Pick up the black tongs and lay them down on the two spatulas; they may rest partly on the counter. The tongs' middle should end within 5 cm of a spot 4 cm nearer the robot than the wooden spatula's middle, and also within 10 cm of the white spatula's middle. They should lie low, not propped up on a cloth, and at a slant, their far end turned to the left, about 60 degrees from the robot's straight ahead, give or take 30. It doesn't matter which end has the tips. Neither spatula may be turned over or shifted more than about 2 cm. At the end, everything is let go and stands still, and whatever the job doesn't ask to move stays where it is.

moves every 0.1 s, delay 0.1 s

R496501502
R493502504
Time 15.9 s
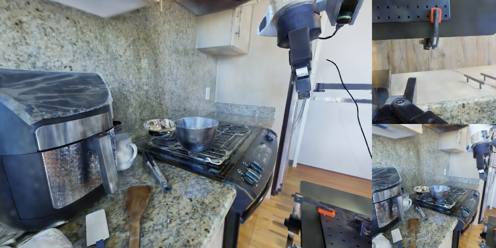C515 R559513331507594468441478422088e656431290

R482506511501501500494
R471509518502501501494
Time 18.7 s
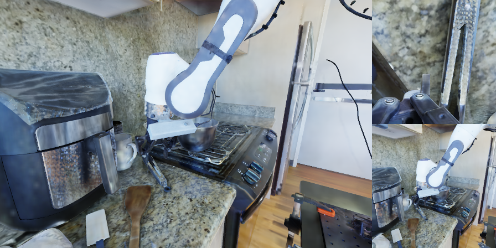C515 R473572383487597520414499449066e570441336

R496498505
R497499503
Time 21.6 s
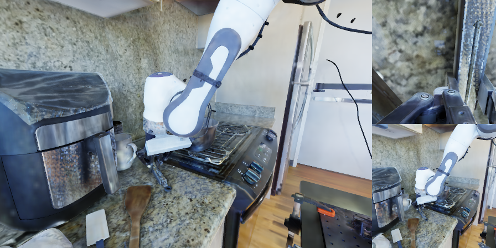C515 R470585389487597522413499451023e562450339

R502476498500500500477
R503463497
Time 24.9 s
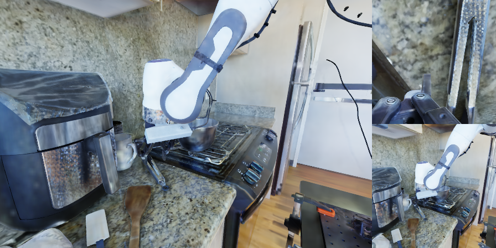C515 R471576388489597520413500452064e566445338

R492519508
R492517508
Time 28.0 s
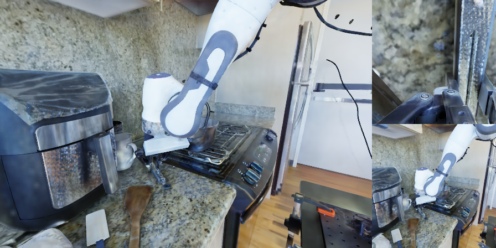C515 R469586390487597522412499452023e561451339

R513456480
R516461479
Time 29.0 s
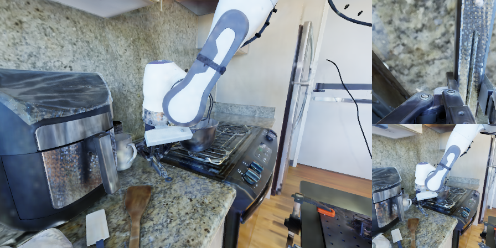C515 R471577386487597522412499452023e566444336

R502489496
R501495499
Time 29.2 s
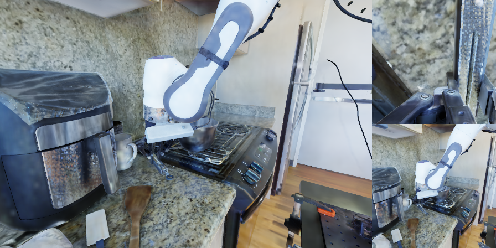C515 R472574385487597522412500452023e568442335

hold
R498503501
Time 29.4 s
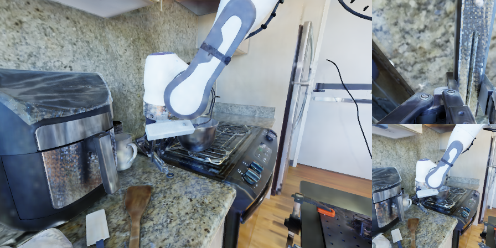C515 R473572384487597522412499452023e569441334

R497504502
R497503502
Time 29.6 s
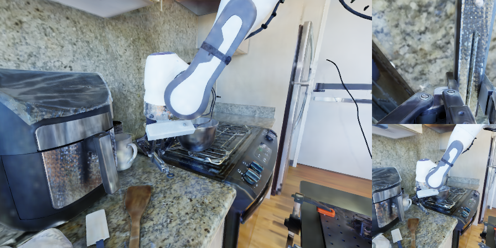C515 R473572384488597522412499452023e569441334

R497503502
R497503502
R497503502
R496503502
R496502503
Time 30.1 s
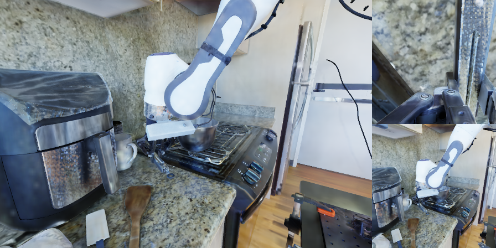C515 R473573384488597521412499453023e569441334

R496501503
R496500503
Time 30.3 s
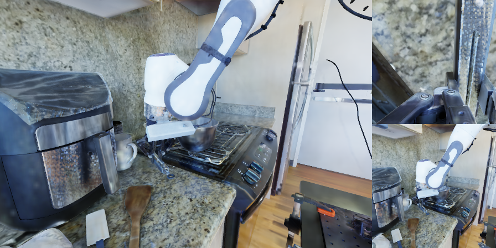C515 R473573384488597521412500452023e569441334

R496499502
R497499502
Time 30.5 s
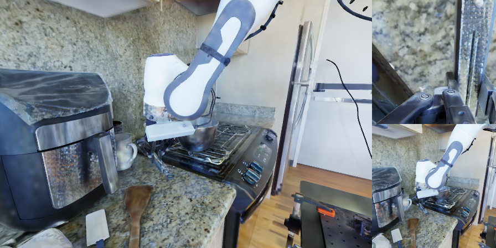C515 R473573384488597522412499452023e568441334

R498500501
hold
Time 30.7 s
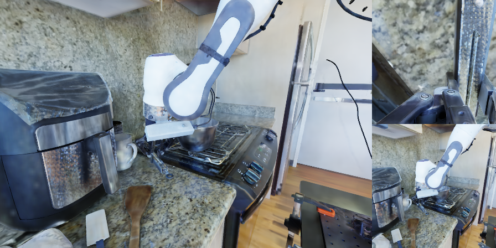C515 R472573384487597522412499452023e568441334

hold
hold
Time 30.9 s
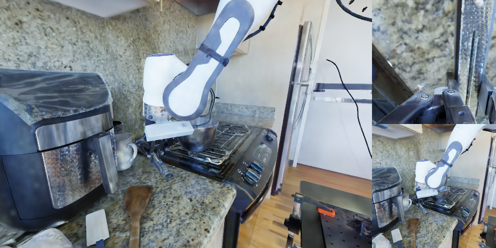C515 R472573385487597522412499452023e568442335

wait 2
R504499498
R508499496
R518498488
R528497481
R544495470
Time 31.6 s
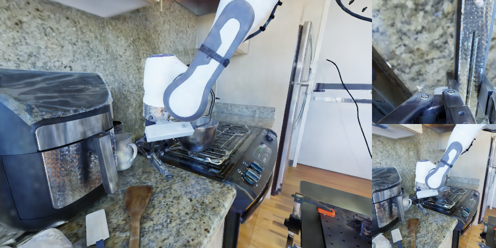C515 R472573384487597522412499452023e568442335

R556491462
R564488454501492500490
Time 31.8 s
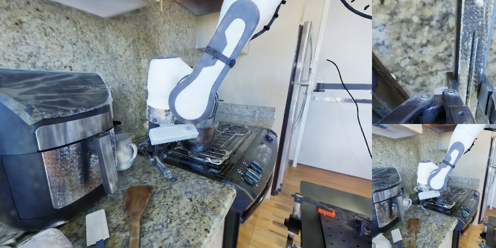C515 R476575381487597521413498451023e570440333

R568486449501483500490
R566486449501473500490
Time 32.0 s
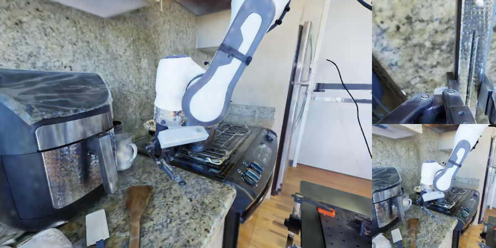C515 R483575376486597520415498448023e573436331

R563486450501466500490
R554487455501462501490
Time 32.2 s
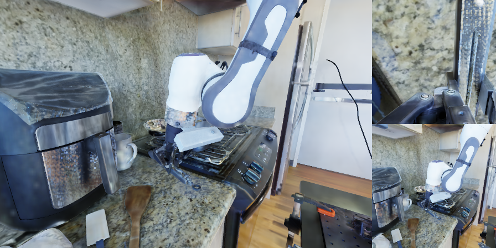C515 R490574369483597518422498437023e579432329

R546488458501461501490
R537490461501460501490
